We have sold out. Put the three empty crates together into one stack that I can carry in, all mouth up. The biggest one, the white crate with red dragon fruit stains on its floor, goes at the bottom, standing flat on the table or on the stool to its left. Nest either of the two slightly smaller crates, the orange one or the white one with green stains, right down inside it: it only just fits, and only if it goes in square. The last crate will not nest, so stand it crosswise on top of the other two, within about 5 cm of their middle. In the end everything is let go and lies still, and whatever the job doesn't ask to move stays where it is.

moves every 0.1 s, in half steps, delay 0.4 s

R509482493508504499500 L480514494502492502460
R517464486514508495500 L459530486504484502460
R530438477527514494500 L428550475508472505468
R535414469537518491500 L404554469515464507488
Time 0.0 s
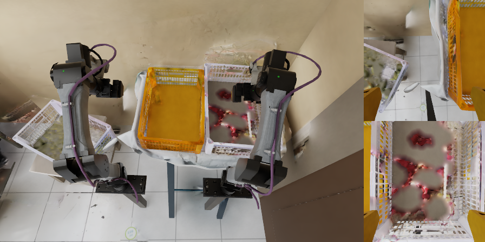C560 R563662370502590544600500497093 L428661375503588547600498496093

R537396465543518488500 L390556470521460512494
R535388469547516488500 L386556475523460514500
R535390473547516488500 L381558481523460516500
R534394477547514490500 L379558483522460518500
R530394479547512488500 L377556482524460518500
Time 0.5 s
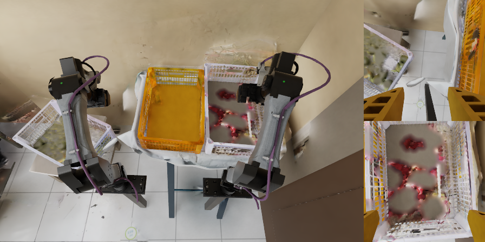C560 R568656366508586550599498488093 L417673369496590544599498513043

R528390479549512489500 L375554482524460520500
R526386478549510487500 L373552482526460523500
R524384478550510485500 L371550484526462523500
R522388482548506484500 L369552484524462522500
R518392484546504484500 L365554485522460522500
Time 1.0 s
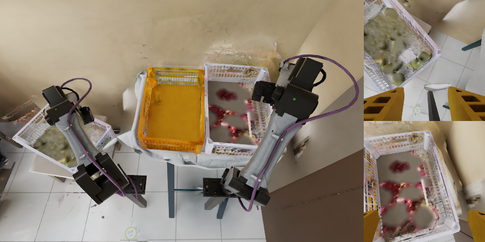C560 R577642360521573564596496473093 L397690361480587544591500541043

R511402487542502484500 L365558485522460522500
R505408490538500483500 L363556481522456522500
R498420496534496485500 L359556479522456524500
R496426496530496485500 L360556477520456524500
R490440501523494488500 L370558476518462524500
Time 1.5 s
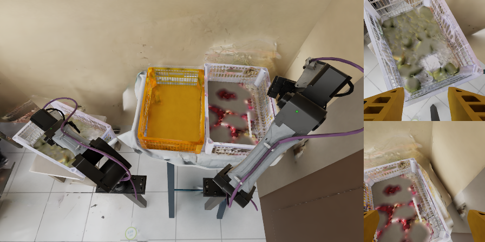C560 R585627353535556575591499458093 L375707353461582541575503566043

R486448503519494488500 L379556479516466524500
R484454502517492490500 L397552480514476523500
R486460503515494489500 L411548484512482521500
R486462503515494491500 L425536489510488519500
R488462503513496491500 L434530492508490517500
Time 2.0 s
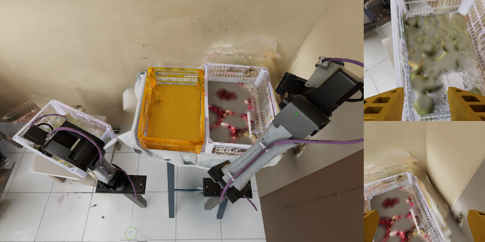C560 R589620351541546579589501454093 L354726347449579535556500583043

R488466501513496491500 L442516497508494517500
R490476499509496493500 L446508499508496517500
R494488499504498496500 L451492503508496517500
L457482506507498515500
R506504503 L465476509507500513500
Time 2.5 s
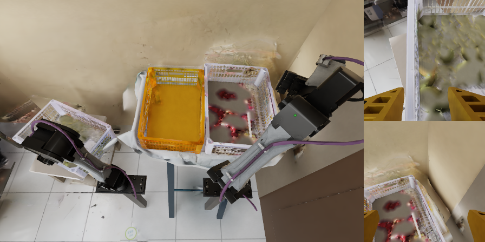C560 R588617351540542581589501455093 L342742343443576530546500589043

R506506501 L469478507505500511500
R504504500 L473482506505500509500
R504504500 L473484506505500509500
R502504500 L478486504505500509500
L488494503
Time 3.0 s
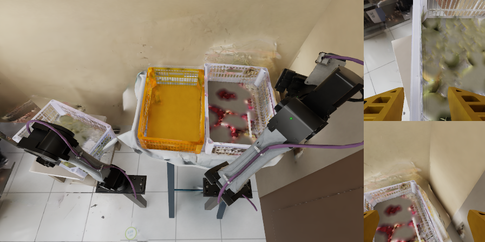C560 R586613351540537584590500457093 L339745342440574530545500589043

L498500504
R504504498
R504504498
R504504498
hold
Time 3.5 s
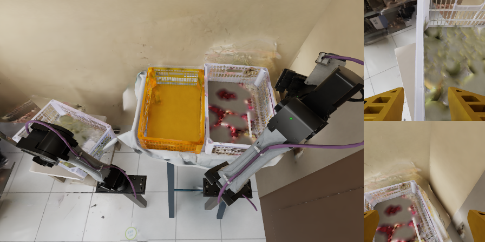C560 R586613351540537584590500457093 L335742342436570531544500590043

R502504500
hold
R502504500
R502504500
R502502500
hold
L499518494
L495536487
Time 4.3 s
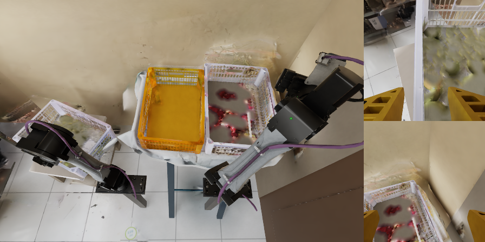C560 R586613351540537584590500457093 L335743343436570532545500589043

L495548486
L493548485500498502500
L491538493
L490534497499500506500
L492526497
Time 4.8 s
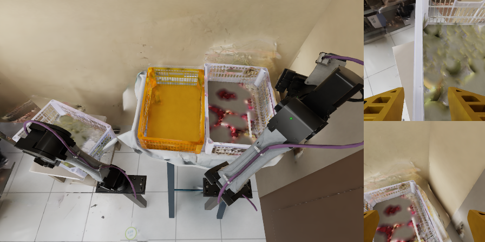C560 R586613351541537584590500456093 L336747342437571532544499590043

L490518497499500506500
L488504499499500508500
L488498499499500506500
L490494497
L492494497
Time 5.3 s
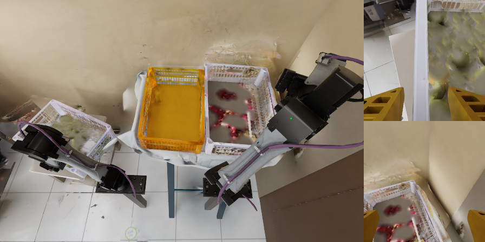C560 R586613351541537584590500456093 L336757341438573531544499590043

L496498496
L496498496
L496498496
L498498496
hold
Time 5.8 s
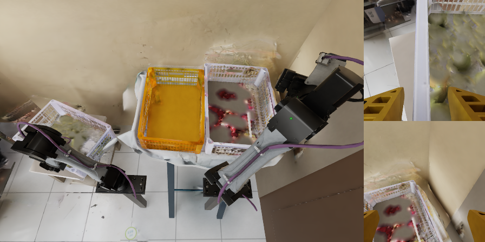C560 R586613351541537584590500456093 L335757341437571531543499590043

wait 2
L500500500500500502460
L498500500500500502460
L500500498500500500480
L502502500500500500495
L502502500500500500495
L502502500500500500495
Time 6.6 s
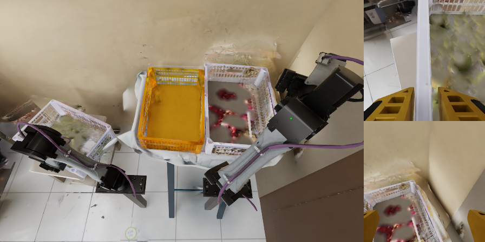C560 R586613351541537584590500456093 L335757340436571531544500590014

L498474500
L496448500502502498495
L494404503
L489362507504504498495
L482328516508506501495
L475310526514508501495
L481306532516512500495
L494312538518516496495
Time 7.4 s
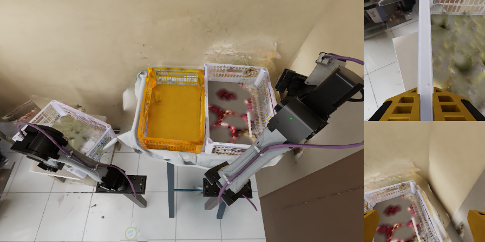C560 R586613351541537584590500456093 L335752339438573530544501590007

L510320543517520492495
L520326544517522490495
L526322547517524490495
L532314549519526490495
L549310555519528492495
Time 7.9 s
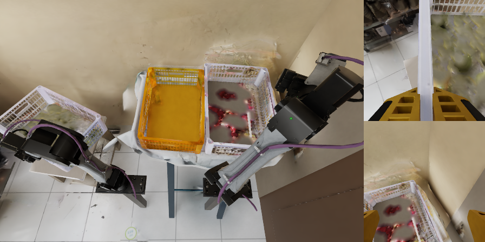C560 R586613351541537584590500456093 L329721341438571533548502588007

L567308558521530492495
L601322558521534490495
L629334564521538490495
L662362567521542488495
L681382567519542488495
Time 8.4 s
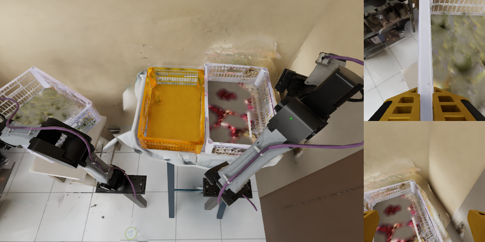C560 R586613351541537584590500456093 L328693346444573540556497583007

L693406562519540488495
L696422556519538490495
L696436549519534490495
L699458543517532486495
L695472538516530481495
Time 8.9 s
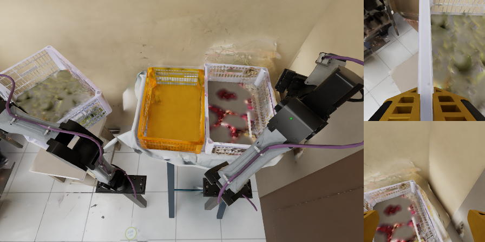C560 R586613351541537584590500456093 L346672355456573552570493571007

L689478536516526481495
L684478529514522481495
L678476525512520483495
L673476520512516483495
L665480515510512483495
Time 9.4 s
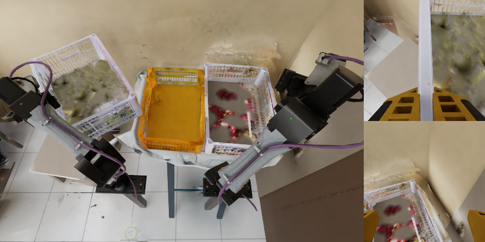C560 R586613351541537584590500456093 L375664363468572562584491554007

L659482513510508483495
L652480510510504483495
L646478512510500483495
L638474511511498485495
L633470514511496485495
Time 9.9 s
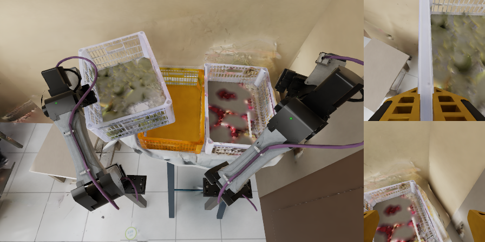C560 R586613351541537584590500456093 L414662372488571569594486530007

L629466522514494483495
L630456528516492481495
L632444530520492480495
L633436535522494478495
L637434535522494476495
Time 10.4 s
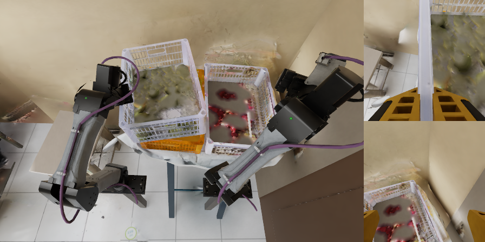C560 R586613351541537584590500456093 L447664375502575566598486513007

L639436535523496474495
L645436536523498474495
L647440534521498474495
L651440534521498472495
L644446528521498474495
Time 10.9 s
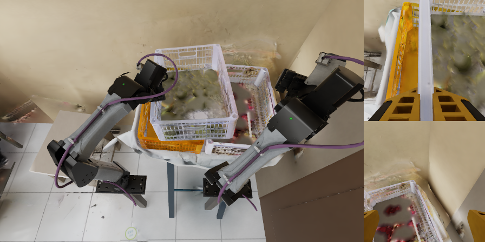C560 R586613351541537584590500456093 L473665379507576564599486505007

L636452523520496476495
L621454519518494478495
L611460516516494479495
L592464509514494481495
L574468503509492485495
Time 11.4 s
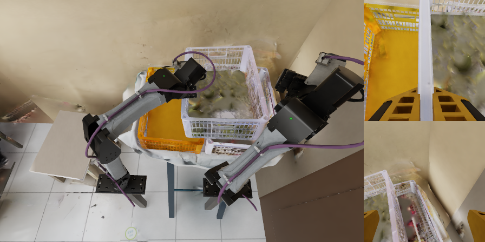C560 R586613351541537584590500456093 L503666384513576563599486496007

L555470497507492487495
L543468496507492487495
L523460494509490485495
L510452497511490485495
L504446498512490483495
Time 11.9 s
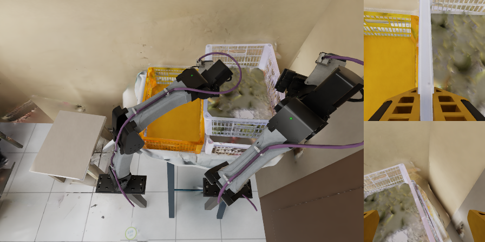C560 R586613351541537584590500456093 L525669387516574566599485492007

L504444500512490481495
L506446501512490481495
L506446501512490481495
L506450501512490483495
L504462498509494487495
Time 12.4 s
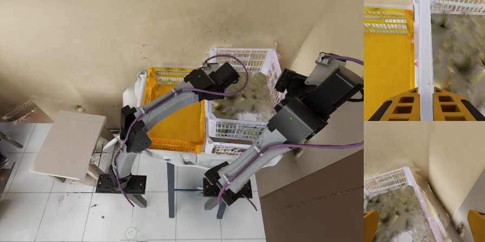C560 R586613351541537584590500456093 L529671386515575564599487492007

L500476500507496491495
L498484500505498494495
L498484502505500494495
L498486500
L498486500
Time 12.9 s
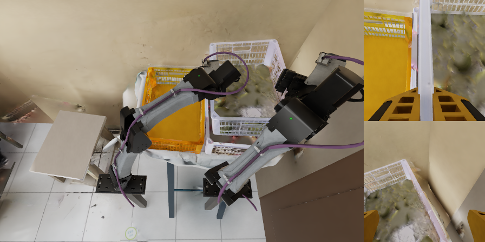C560 R586613351541537584590500456093 L530666386517572568598482495007

L496490498
L498494498
hold
hold
L500506500
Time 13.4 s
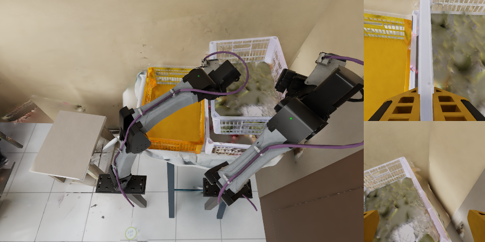C560 R586613351541537584590500456093 L530665387518570569598479496007

L500504500
hold
hold
hold
L504506502498500504495
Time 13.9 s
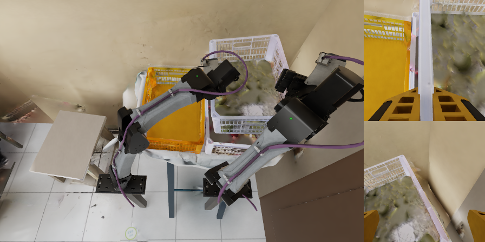C560 R586613351541537584590500456093 L530664387519569569598478496007

L508510505495500508495
L511512509495500510495
L515520511495498512495
L515542509493498515495
L510560505492498521495
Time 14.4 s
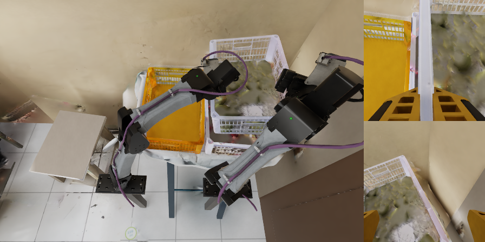C560 R586613351541537584590500456093 L530664387519569569598479495007

L508564501492498525495
L510558501494498524495
L512554501494500522495
L510546501494500520495
L504544502496498518495
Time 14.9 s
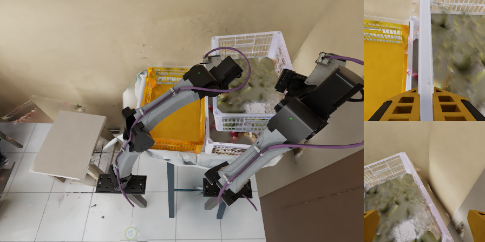C560 R586613351541537584590500456093 L531662388518569570598479495007

L500546502496498518495
L498550502496498520495
L496556502496498520495
L496558502496500520495
L500560500496500520495
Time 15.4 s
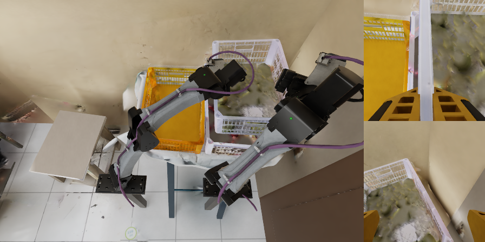C560 R586613351541537584590500456093 L533665388514571569599485495007

L502548500497500516495
L508536503501500512495
L508538503501498512495
L508546503499498514495
L508546503499498514495
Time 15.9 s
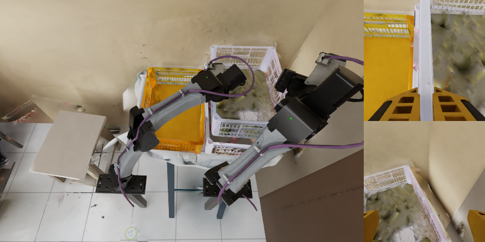C560 R586613351541537584590500456093 L532671388510573568600491495007

L508552503497498514495
L508558505497498514495
L508564505497498516495
L508566503497498516495
L508562503499498514495
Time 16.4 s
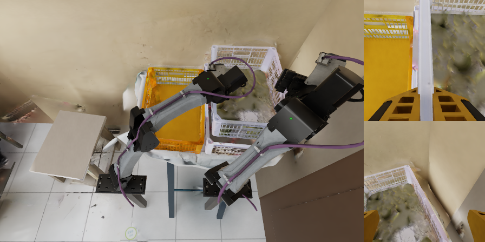C560 R586613351541537584590500456093 L532671387509572569600492495007

L508562503499500514495
L508558503499500514495
L506550503499500512495
L506544505499498510495
L506546505499498510495
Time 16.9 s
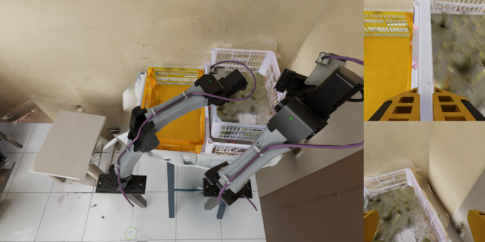C560 R586613351541537584590500456093 L533676387507572569600495495007

L504548502499498512495
L504552502499498514495
L502550500499498514495
L502552500499498512495
L500556502499498512495
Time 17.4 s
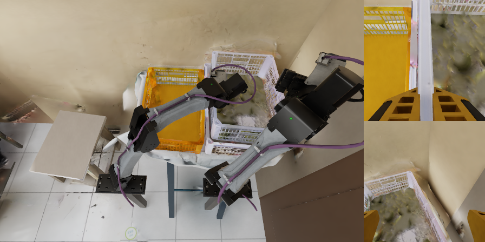C560 R586613351541537584590500456093 L534680387507572569600496494007

L498556502497498512495
L498548502499498510495
L500542502499498508495
L500542502499498508495
L498540500499500508495
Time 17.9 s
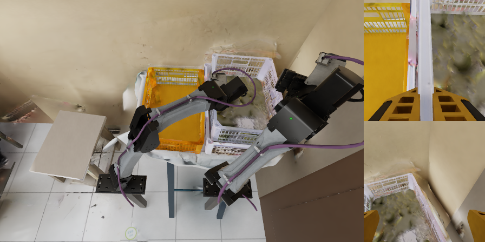C560 R586613351541537584590500456093 L534684387506572569600498494007

L498540500499500508495
L496534500499500508495
L496528500499500508495
L498526500501498506495
L496528500501498506495
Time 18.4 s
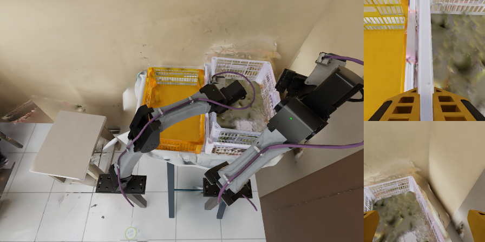C560 R586613351541537584590500456093 L535689387505573568600499494007

L494532497499498508495
L492532497499498508495
L494530497499498508495
L494530497501498506495
L494524497501498506495
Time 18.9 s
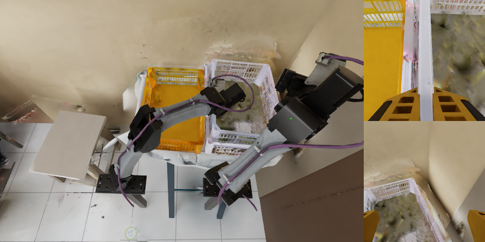C560 R586613351541537584590500456093 L535692388505573568600499494007

L494518497501498506495
L494510497499498506495
L494508497
L494508497499498506495
L494508497499498506495
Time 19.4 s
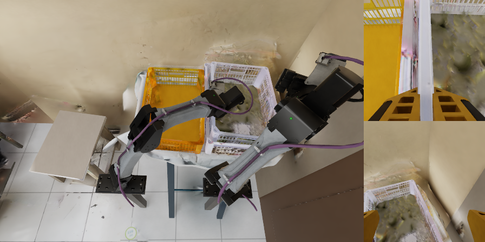C560 R586613351541537584590500456093 L535696387504573568600500494007

L494508497
L494508497
L494510497
L494510499
L496508500
L498508500
